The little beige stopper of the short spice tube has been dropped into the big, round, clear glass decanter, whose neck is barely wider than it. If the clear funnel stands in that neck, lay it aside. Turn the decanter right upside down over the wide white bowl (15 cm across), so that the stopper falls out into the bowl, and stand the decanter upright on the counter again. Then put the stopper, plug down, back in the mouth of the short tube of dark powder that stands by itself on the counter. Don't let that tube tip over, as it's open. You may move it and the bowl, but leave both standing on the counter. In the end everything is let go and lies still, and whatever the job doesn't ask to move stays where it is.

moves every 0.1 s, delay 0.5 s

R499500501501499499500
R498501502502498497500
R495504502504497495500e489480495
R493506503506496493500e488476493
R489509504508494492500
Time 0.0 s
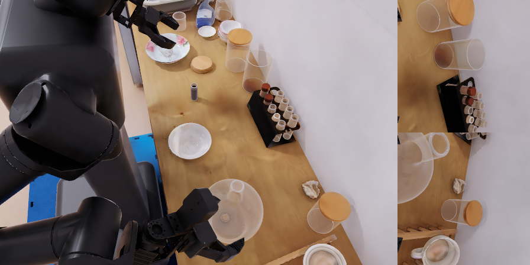C555 R527670312572557539548499412095e398633291 L490670473583556496495500400095e364634438

R488510506510492490500
R489510505510493489500e500497496
R490510505510494489500e505499488
R492509503506496494500
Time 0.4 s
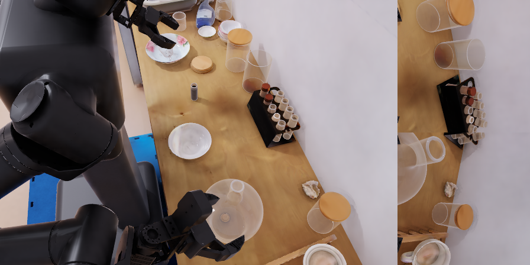C555 R527669313575548545552499415095e396630291 L490670473583556496495500400095e364634438

R494508502505496495500
R495502505506495492500e510503486
R495505503506496493500e512501481
R495506503503497497500
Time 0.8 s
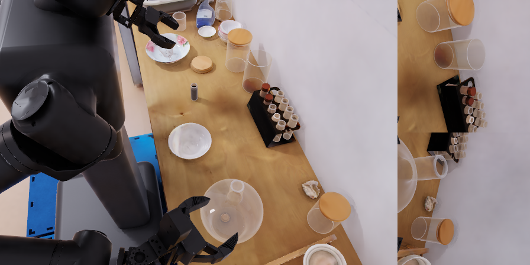C555 R522671316575528559562501421095e395627290 L490670473583556496495500400095e364634438

R496505502503497497500
R496502503504496495500e511504488
R497503503505497495500e513504486
R497504503503498497500
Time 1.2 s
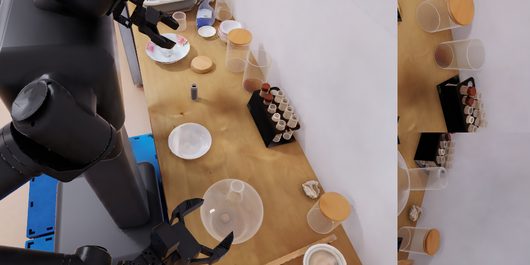C555 R520672317574516566566500425095e398629286 L490670473583556496495500400095e364634438

R498503502502498498500
R498501502502498497500
Re506501493
Re504498493
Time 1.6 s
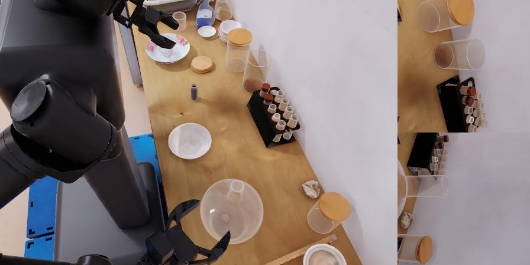C555 R519673318572508569570500428095e401630283 L490670473583556496495500400095e364634438

hold
hold
hold
R504505504
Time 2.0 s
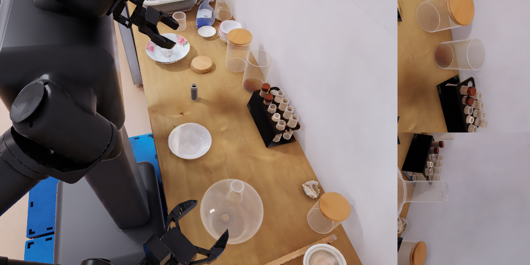C555 R518674319571504571571499429095e403631282 L490670473583556496495500400095e364634438

R509509509500500498500
R517513518499500496489
R523514522499500495489e520525504
R521511520499500496491e520521501
R521508521499499497489
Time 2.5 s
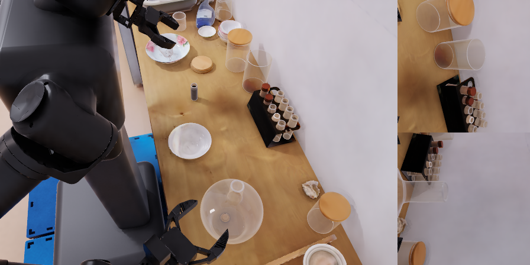C555 R518674319570504571571500429095e405633281 L490670473583556496495500400095e364634438

R521505522500499498493
R518502518500500499495
R513501512
R510499511e509503496
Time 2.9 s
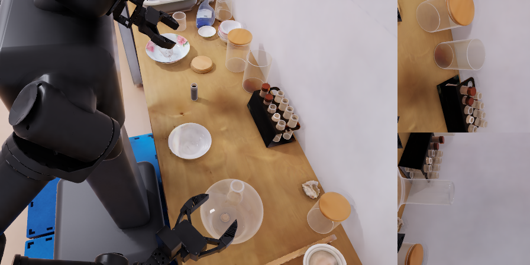C555 R526680327571501571571494430085e410640283 L490670473583556496495500400095e364634438

R507498507500500499460e507501495
R502498504500499500460
R500499501500499500460
R500499501500500500460
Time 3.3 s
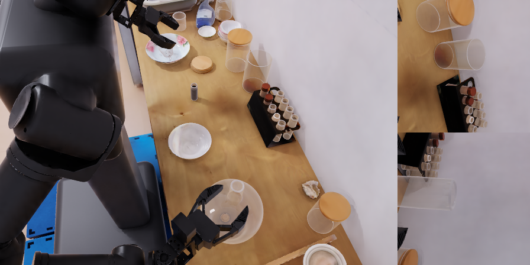C555 R532682334570501571571493430079e416645284 L490670473583556496495500400095e364634438

R500499500500500500460
R500499500500500500460
R500499501500500500460
R500492501
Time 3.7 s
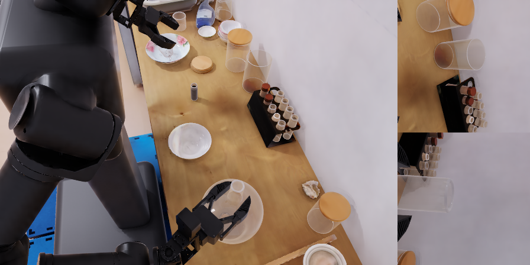C555 R534681335570501571571493430053e417646283 L490670473583556496495500400095e364634438

R500484500
R501478500
R502476500
R501484500
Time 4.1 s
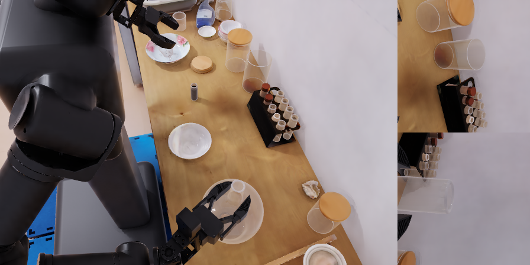C555 R534681335570501571571493430053e417645282 L490670473583556496495500400095e364634438

R501491499
R501496499
R502496500
R502495500
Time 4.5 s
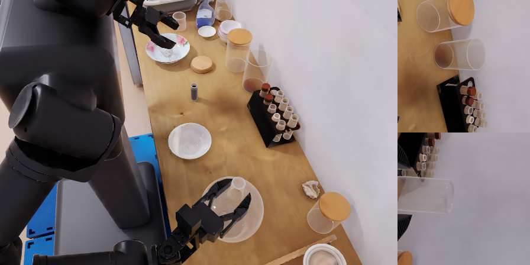C555 R533676336570502571571494430053e415643281 L490670473583556496495500400095e364634438

R502495500
R501496500
R501498500
hold
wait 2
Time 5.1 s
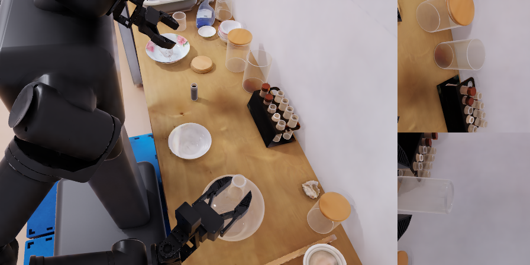C555 R534674335570501571571494430053e415642280 L490670473583556496495500400095e364634438

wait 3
R497499505499499498490 L500501499
R495499510497498496490 L499503497500501501500
R490500522494495492490 L498507494499502504495e494487518
R487500531491494489490 L497509492498502505495e494484525
R491501520495497493490 L496507496500502504495
R491500520495496493490 L495509494499502505495
R488500528492494490490 L495512490498503506500
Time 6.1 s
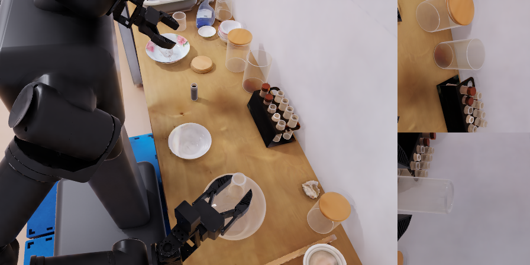C555 R533673337569500572572489431053e415642281 L490670472583556496495500400095e363633440

R490500524494496492490 L498508491499503504500e499489520
R490499523494496492490 L499508490499503504500e500488523
R487499530492494489490e505503500 L494514488498503507500
R490497525495495491490e506502497 L495511491498502506500
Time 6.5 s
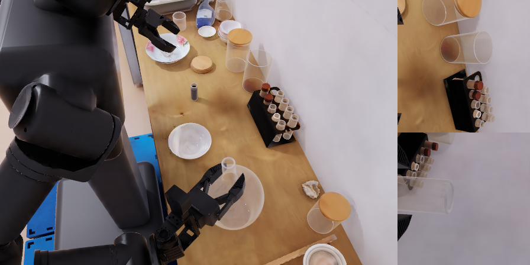C555 R529672347564499577574472438053e415645283 L489674470579561492492497400089e362630446

R489498525494495492490 L498509490499503505494
R487499530491494489490 L498511488499504506494
R489496525495495491490 L498508489498503505495e506498518
R490497524495495490490 L498509488498503505495e507498519
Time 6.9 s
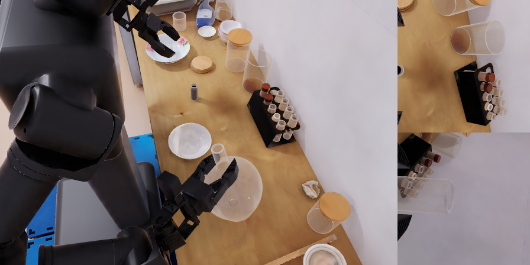C555 R524672358558499582573455448053e416647285 L487678466573567488488494401088e363628453

R487501530492494487490e508505500 L495514488498504507500
R492499522496496492490e507502496 L497510491498503505500
R492502519496495491490 L498509492499503505500
R490508523494494486490 L496514488498504507500
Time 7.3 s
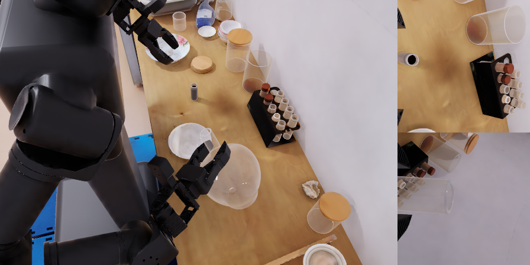C555 R519671368551499586569441458053e418648285 L486682461568572483485491402082e365628458

R488509528494493484490 L497515484498504508494
R489510527495493484490 L496515485498504508494
R489510527495493484490e517509502 L497514484497505507493e519504523
R489511526494493484490e517508500 L496516485497504508500e520502525
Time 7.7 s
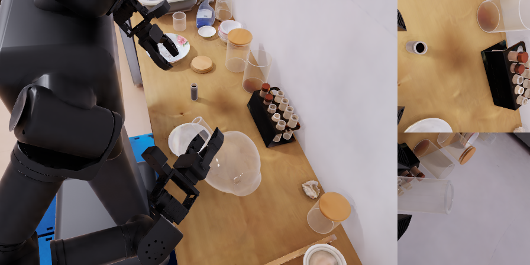C555 R515672377545500590562428469053e421651287 L484687457560577479482487403080e369630465

R488511527494493484490 L495517486498504509495
R489510527494493484490 L496516486498505508500
R491510525495494484490 L498515485497505508495e524505519
R492510522495495483490 L497515485497504508500e525502521
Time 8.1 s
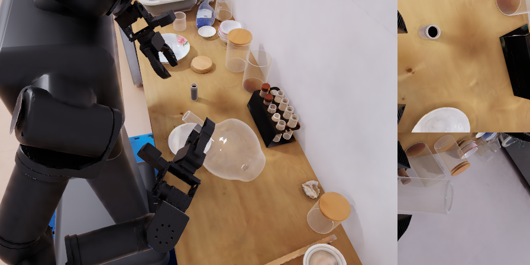C555 R510675388534498594544412482053e426655289 L482693450549582472478481404074e375634471

R494515517496497483490e511503500 L496516487498504508500
R496517513497499482490e509502497 L495516486498504508500
R497520509496500483490 L497512489498504506500e521499516
R497518508496500485490 L499508492499503504500e517490520
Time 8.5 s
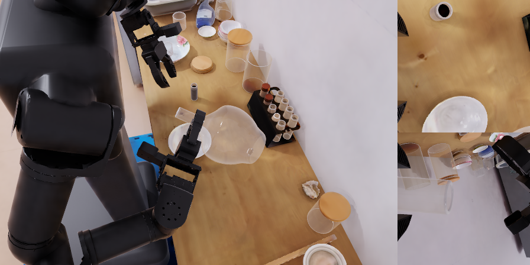C555 R504680398524500597522403495053e432658291 L480700444537586466475474407070e384636478

R500513505498500489490 L498506497500502503500
R500510505499501491490 L499504497
R501510504499501492490 L500502498499500501500e507488513
R499507504499501494490e503500498 L500502498e508484516
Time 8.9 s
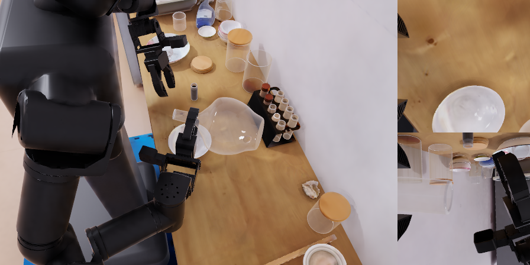C555 R502687403520500598496400501053e435659292 L478705438526588461473468409068e392638483

R500506503499501494490e504500497 L497503501
R500506503499500495490 L497503499500501502500
R500505502500500496490 L499502499
R501504502500501496490 Le504492507
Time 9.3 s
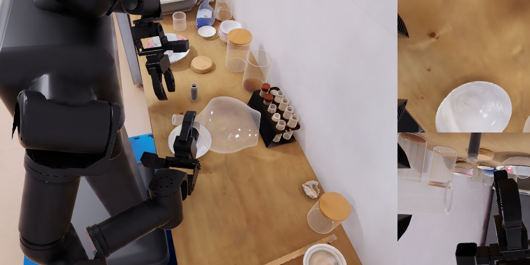C555 R501692405520501598481402504053e436660292 L479707437523589460472467410068e396635488

R501505502499501496490 Le503490508
R501504503499501496490 L498501501
R501502502497501481490 L498501500
R501500502494501467490
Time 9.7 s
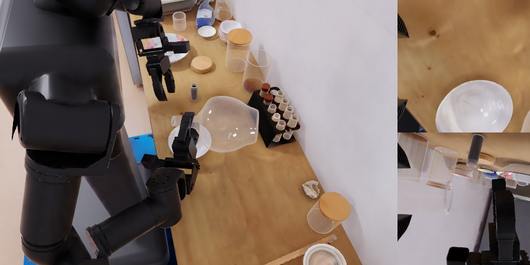C555 R501695406520500598475403505053e437660292 L478708437521589460472466410068e398631492

R498497502492500458490
R497496502491500452490e499498495
R497496502491500450490e502499497
R496499502490499450490
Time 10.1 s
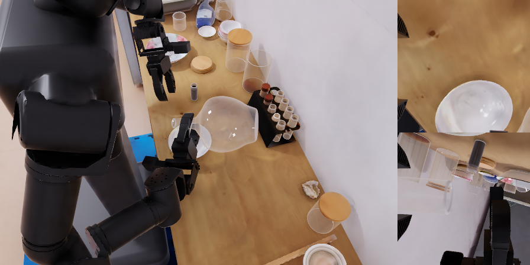C555 R501697406520501598461408509053e436660292 L478707437521589460472466410068e399630493

R498499501491499456490 Le501494504
R499499501493500461490 Le501494504
R499498502497500478490e512501497
R498498502500500494490e509500495
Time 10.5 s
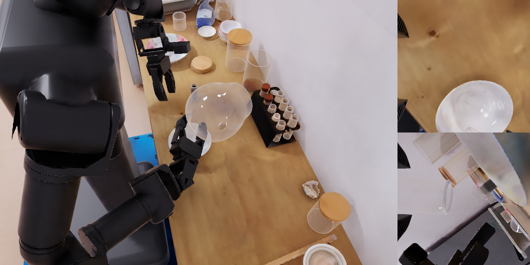C555 R502697406521501598413456519053e436659291 L478707437521589460472466410068e399629494

R498497501
R497497502
R497497501
R497497501
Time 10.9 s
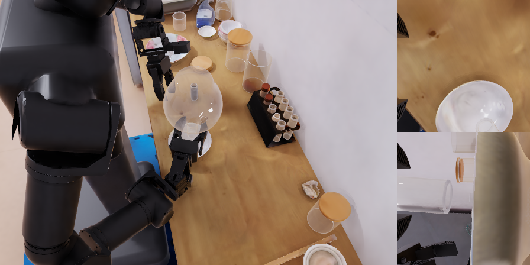C555 R502697406521501598402507521053e438660291 L478708437521589460472466410068e399628494

R498498501
hold
hold
hold
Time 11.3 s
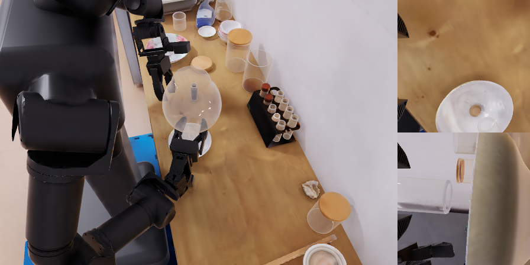C555 R502697406521501598402508521053e440660290 L478708437521589460472466410068e399628494

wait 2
R500500500504500517490
R500500500507500533490
R499498501510500542490
R498497501511499547490e504496491
R499497500511499549490e508497491
R499497500511499548490
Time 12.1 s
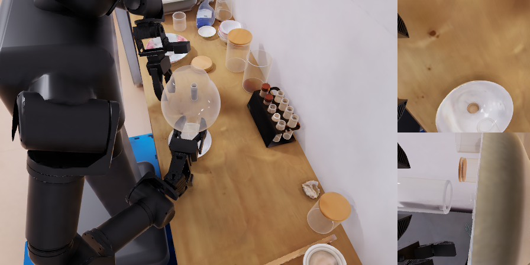C555 R501697406521500598402498521053e439659290 L478708437521589460472466410068e399628494

R501496500510499543490
R502497500509499537490
R504493500506499522490
R503493498502499509490
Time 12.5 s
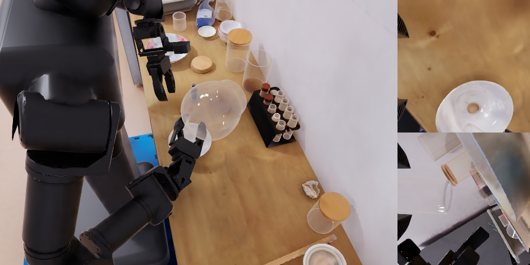C555 R501697406522500598428433516053e439659288 L478708437521589460472466410068e399628494

R505485496502500510490
R505478495504500515490
R505475495505499516490
R505476495505499517490
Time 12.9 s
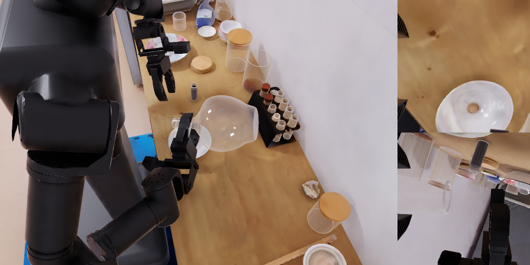C555 R501697407521500598472404506052e441658287 L478708437521589460472466410068e399628494

R506475494505500518490
R507475492505500517490
R510479489506502516490
R514482486506504516490
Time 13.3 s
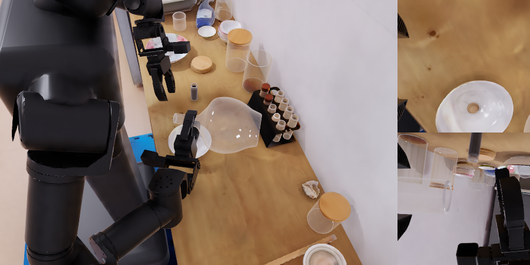C555 R503690405521501598492400503052e442658286 L478708437521589460472466410068e399628494

R517486483506505517490
R519486481507506516490
R520488480507507515490
R520489480507507516490
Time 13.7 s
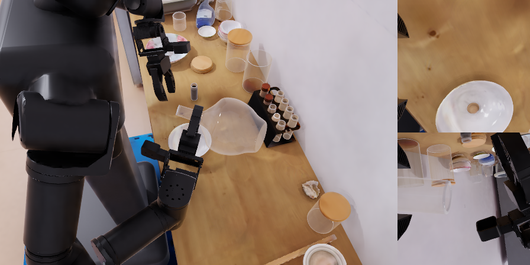C555 R507681402523500597519402496052e442657284 L478708437521589460472466410068e399628494

R520488481507507516490
R520486481507507515490
R520486481507507515490
R520486480507507515490
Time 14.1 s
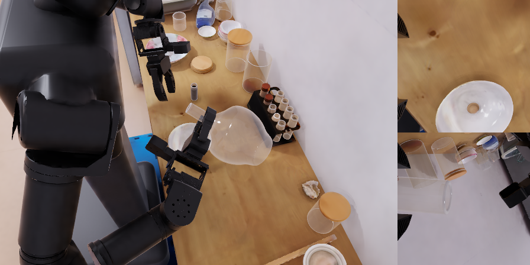C555 R515677395533499594542411484052e440655283 L478708437521589460472466410068e399628494

R522489478509507514490
R525491476510507513490
R527496475510507512490
R527498475510507511490
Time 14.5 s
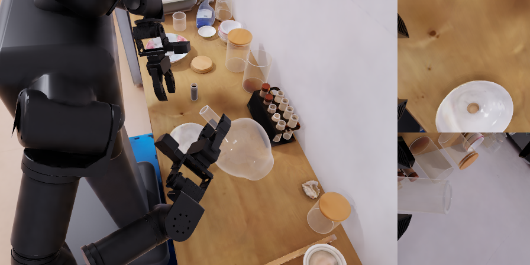C555 R524674387544500590561426471052e437654281 L478708437521589460472466410068e399628494

R518498483507504507490
R519497483507504507490
R525496478509506510490
R521496482507505506490
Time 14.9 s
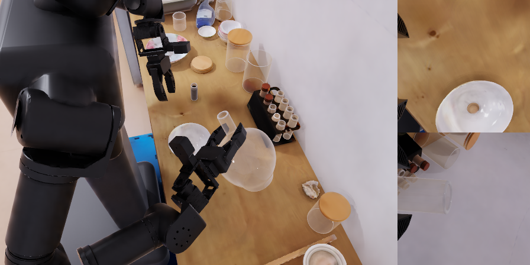C555 R534672378553500585571445455052e436653280 L478708437521589460472466410068e399628494

R520495483507505506490
R524496478509506510490
R520495482507505506490
R518493484507504505490
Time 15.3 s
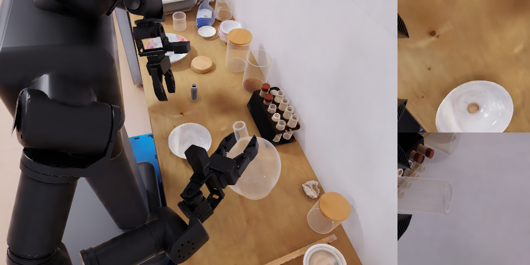C555 R543674370560500580575463445052e436653280 L478708437521589460472466410068e399628494

R519495483508504507490
R519495483506505505490
R514499488504504503490
R510503491503502502490
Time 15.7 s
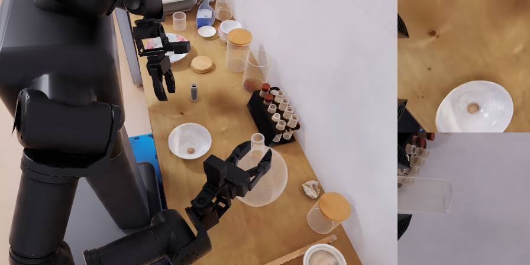C555 R551674363565501576574477436052e437654281 L478708437521589460472466410068e399628494

R509504493503502501490
R506499495e501504506
R503497498
R503498498
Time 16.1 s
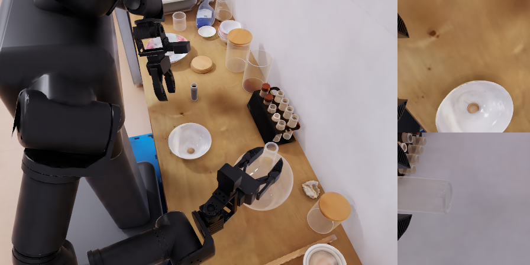C555 R557676358569502572572491431052e438654281 L478708437521589460472466410068e399628494

R503499498
R502498500
R501497500
R501497499
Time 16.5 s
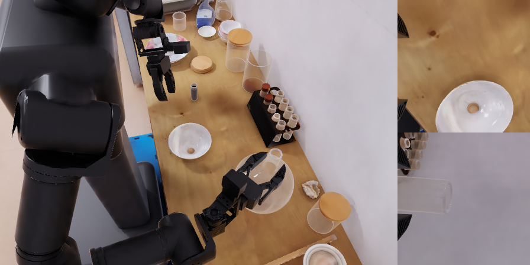C555 R558679356570502571571494430052e439656283 L478708437521589460472466410068e399628494

R501498499
R502500500
hold
hold
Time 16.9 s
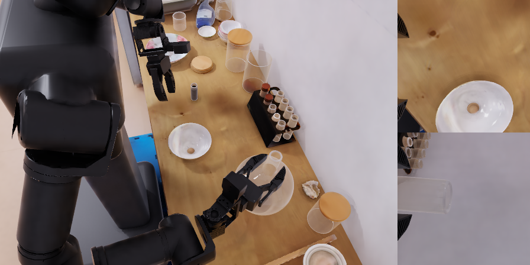C555 R559681356570502571571494430052e439656284 L478708437521589460472466410068e399628494

hold
hold
hold
hold
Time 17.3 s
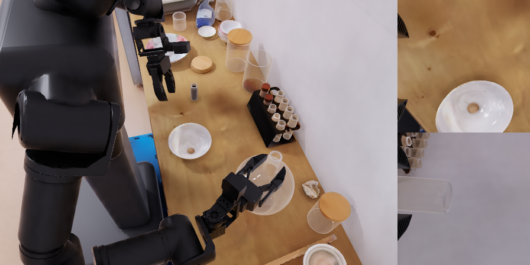C555 R559681356570501571571494430052e440657285 L478708437521589460472466410068e399628494

R500499499
hold
R500499499500500500527
R500499499500500500527
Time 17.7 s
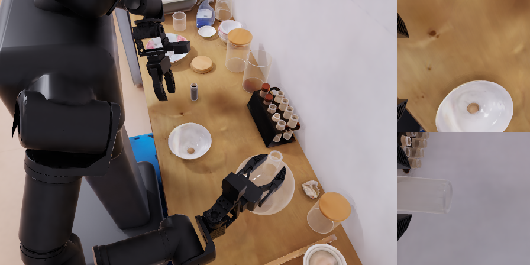C555 R559681356570500571571493430052e440657285 L478708437521589460472466410068e399628494

R500499499500500500524
R500499500500500500512
R494498494499500502500
R488498488498500505500
R479497482496500508500
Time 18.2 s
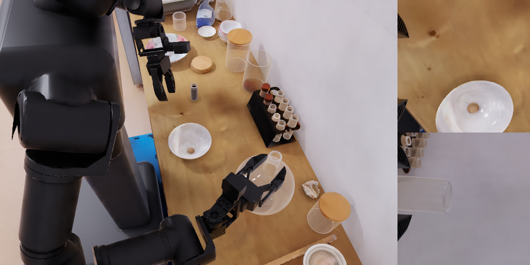C555 R559681356571500571571493430066e440657285 L478708437521589460472466410068e399628494

R473495479495500510500
R475495481495500509500
R472499494493500512500
R467502505491500515500
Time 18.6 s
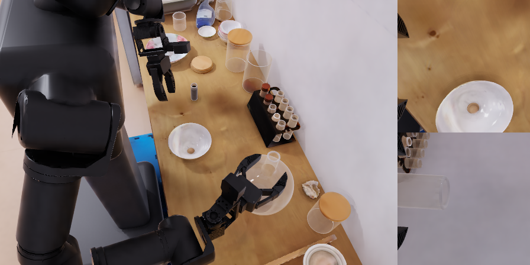C555 R557680353570503571571495430078e437653281 L478708437521589460472466410068e399628494

R466501518490498514500
R470503524490498513500
R477502522493498510500e501497497
R477502523494498510495e504503500
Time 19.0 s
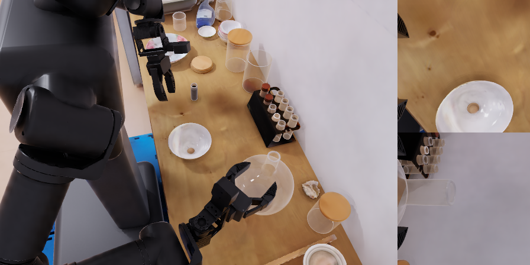C555 R547680346569520569570500429078e430643272 L478708437521589460472466410068e399628494

R476505524492500512495
R479500524493499509500
R479499525493498509500
R476503525492498511500
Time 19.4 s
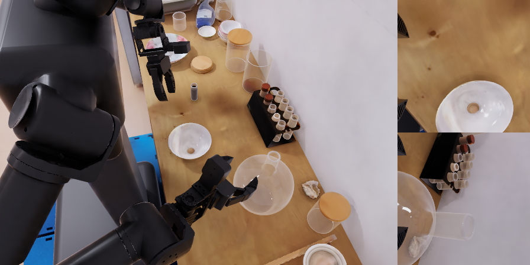C555 R535682353562542566572503430078e428637267 L478708437521589460472466410068e399628494

R481499524494498508500
R481500524494499509500
R477503526492499511500
R483498525495498508500e532534547
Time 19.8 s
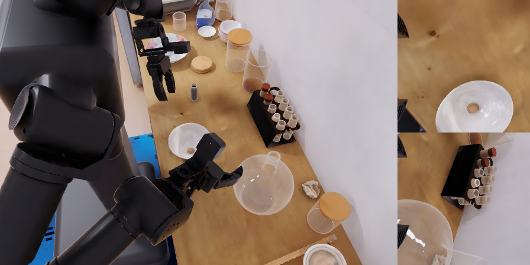C555 R526686361554560559570507429074e432642270 L478708437521589460472466410068e399628494

R486501525494497507494e552517522
R484515520488496510494e566507508
R486514518489495509495e559501502
R486521519486492509500e567496502
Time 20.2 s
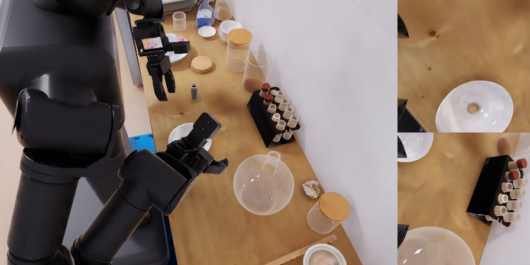C555 R515689369542575551570509429074e441654281 L478708437521589460472466410067e399628494

R487530520484488508500e569492507
R492521513490491504500
R494519512490491503495
R491525517487489505495e547491521
